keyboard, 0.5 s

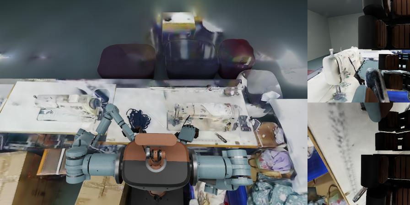R 258 1247 490, 47 88 -1, -67 36 -65, 2, tips -71 -87 91, -68 -96 102, -44 -102 96, -14 -82 62, 5 -92 53. L -86 1042 417, 79 21 58, 61 -22 -76, 19, tips -70 83 99, -73 117 109, -46 116 103, -12 83 62, 8 92 54. Camera 1276, -2 85 53, 100 2 0

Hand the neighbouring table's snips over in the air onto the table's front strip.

L> d12 r3 s3 i2 e4 l1 x7
